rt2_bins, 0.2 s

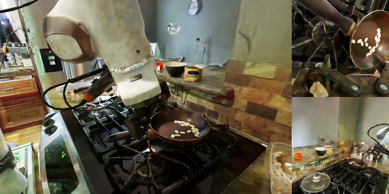R 406 -249 157, 41 13 -90, 86 29 43, 89. Camera 177 -539 384, 52 77 -36, 83 -56 -2

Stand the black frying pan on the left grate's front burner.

0 128 128 128 128 128 128 0
